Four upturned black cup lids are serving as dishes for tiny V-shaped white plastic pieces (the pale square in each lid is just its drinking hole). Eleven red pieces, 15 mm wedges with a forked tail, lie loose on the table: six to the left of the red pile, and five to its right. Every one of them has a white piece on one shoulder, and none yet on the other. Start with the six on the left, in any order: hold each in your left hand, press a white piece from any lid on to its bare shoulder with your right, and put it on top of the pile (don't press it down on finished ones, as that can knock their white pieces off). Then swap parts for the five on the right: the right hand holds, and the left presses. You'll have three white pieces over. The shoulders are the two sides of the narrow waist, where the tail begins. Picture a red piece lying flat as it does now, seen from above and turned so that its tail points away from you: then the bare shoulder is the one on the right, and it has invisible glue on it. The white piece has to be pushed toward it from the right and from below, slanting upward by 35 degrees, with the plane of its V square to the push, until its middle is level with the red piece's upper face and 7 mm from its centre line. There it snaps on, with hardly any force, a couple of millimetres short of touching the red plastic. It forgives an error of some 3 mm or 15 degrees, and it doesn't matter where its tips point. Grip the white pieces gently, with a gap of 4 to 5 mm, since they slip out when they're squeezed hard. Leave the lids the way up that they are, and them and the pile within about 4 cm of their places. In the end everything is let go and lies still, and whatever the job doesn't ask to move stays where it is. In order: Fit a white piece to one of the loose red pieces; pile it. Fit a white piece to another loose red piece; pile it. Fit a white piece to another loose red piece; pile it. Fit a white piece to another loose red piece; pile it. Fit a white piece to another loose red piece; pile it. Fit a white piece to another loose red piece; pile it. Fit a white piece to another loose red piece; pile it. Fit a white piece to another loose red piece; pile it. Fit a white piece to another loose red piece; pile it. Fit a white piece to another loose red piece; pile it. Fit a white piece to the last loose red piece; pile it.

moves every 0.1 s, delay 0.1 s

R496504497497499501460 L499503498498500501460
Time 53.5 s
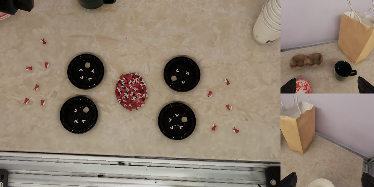C576 R583634350462538585588486546095 L445641348524533591597501474095

R492507495494499501460 L498506496495500501460
R482517487486498503465 L496516491488500503465
R471525480479497504489 L494522486483500504490
R460534472471496504494 L493528481476500504493
R456538467466497503500 L492530478472499504500
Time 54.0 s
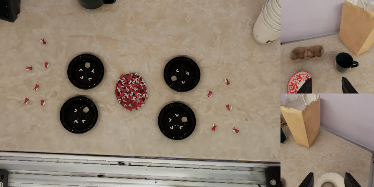C576 R576642345458551575586496551046 L444649344522547585596503474047

R455542464463499499500 L490535475468498504500
R456545462462501496500 L488540473465497505500
R458546460463502492500 L486543470464496505500
R461546459464504489500 L486543469463495505500
R462545459467504485500 L486541467464494505500
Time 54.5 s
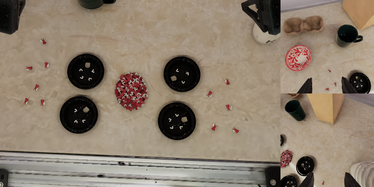C576 R555659333457579543583516554046 L440663337515578561597501475046

R463543460469505482500 L486539467464493505500
R463544461472505478475 L486538466464492505487
R464543461474505475475 L486538466464492505487
R470544463479505475484 L487539467466491504491
R475544466483505475500 L488539469469492504500
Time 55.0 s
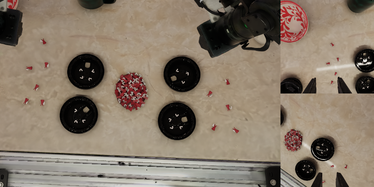C576 R535678320478597511585513550021 L436681327503597524598501482034

R487539473488505479500 L491535475476493503500
R493533482493504484500 L493530481483494502500
R501520490497504490500 L495521486489496501500
R504510495499503494500 L496516489493496500500
R505504497500502496500 L497509493496497500500
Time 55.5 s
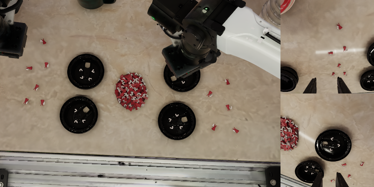C576 R530691314495600501588504547021 L433692322499600504599502487033

R505503497499502496500 L498505496497497500500
R505503496499501496500 L498502497498498500500
R505503495499501496500 L498501497498498500500
R505503496499501496500 L498501497498498500500
R505503496499501496500 L498502497497498500500
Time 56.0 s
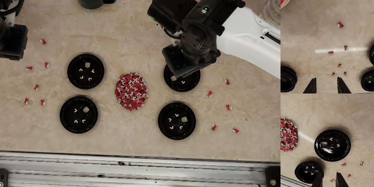C576 R530691314495600501588504546021 L433693321499600504599502487033

R504503496499500497500 L498501497
R503503496499500497500 L498501497
R503502496 L499500498
R503501497 L500499498
R502500499 L500499498
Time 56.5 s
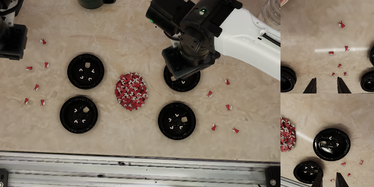C576 R530691313498600501589502546021 L433693321499600502599501489033

hold
hold
hold
hold
hold
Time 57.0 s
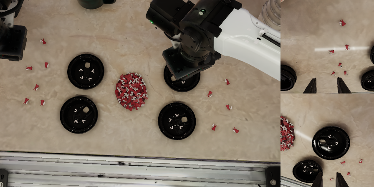C576 R531692313498600500589501546021 L433693321499600501599502489033

hold
R499503501 L501500502
R499506501501500502500 L501501502502500499500
R499515502503500504500 L503506502503501499500
R498523503504500506500 L504509502504501498500
R496527505506500508500 L505515502504501498500
R491524509508500511500 L506518502505501498500
R489518510508500511500 L507518504507502497500
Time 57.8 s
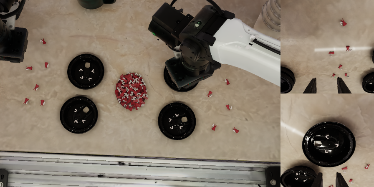C576 R534704310501600498589500546021 L433697320499600501599501489033

R489513511507500510500 L507518505507502497500
R488504511506500509500 L509518505508502497500
R490501510504500507500 L510517506508502496500
R492499507503500505500 L510519505507502497500
R495499505502500504500 L509518504506502497500
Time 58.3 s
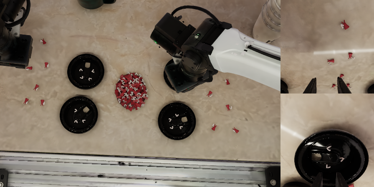C576 R533710311497600502589502546021 L433704320501600505599500489033

R496499504501500503500 L508514504505502498500
R497500504 L507514502503502499500
R498500503 L505515501
R498501503 L504516498500501500500
R497501502 L503514497
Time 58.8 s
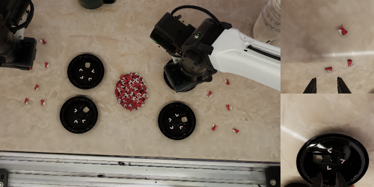C576 R532710312496600502589503546021 L435709321502600507599499488033

R498502502 L503512497499501500500
R498503502500500501500 L503512496498501500500
R499504502 L503512495
R499505502 L502511495498502501500
R499504502499500501500 L502509496
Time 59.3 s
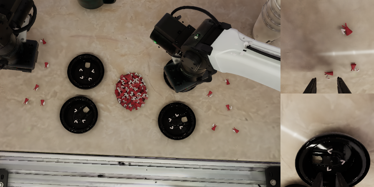C576 R532711311497600502589502546021 L435711321501600505599500488033

R499504502 L502508496
R499504502 L502507497
R498502502 L502507497
R498501502 L502507496
R498501502 L502506496
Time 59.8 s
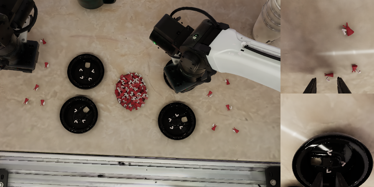C576 R533711311497600501589502546021 L435712321501600504599500488033

R498501502 L502506496
R498501502 L502504497
L501502500
hold
hold
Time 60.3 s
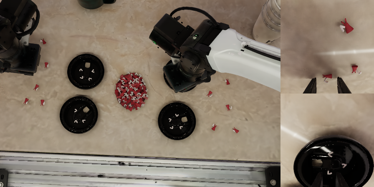C576 R532712312496600502589503546021 L435713320501600504599500487033

hold
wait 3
R501501499 L500502499498500500500
R501503499500500499500 L499504498
R501504499499500498500 L499505497497500501500
R501505499 L499505498
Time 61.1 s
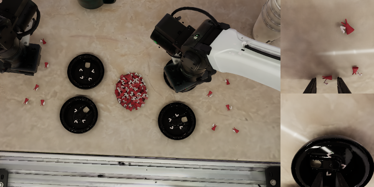C576 R532712312496600501589503546021 L435714320501600503599500487033

R500505499 L498505498497500501500
R500504500499500499500 L499505498
R500504499 L499505498498500501500
R501505499499500498500 L498506497497500501500
R501505499 L498506497497500501500
R501505499 L498506497497500501500
R500505499 L498506497497500501500
R500505499 L498506497497500501500
R500505500 L498506497497500501500
R500505499 L498506497497500501500
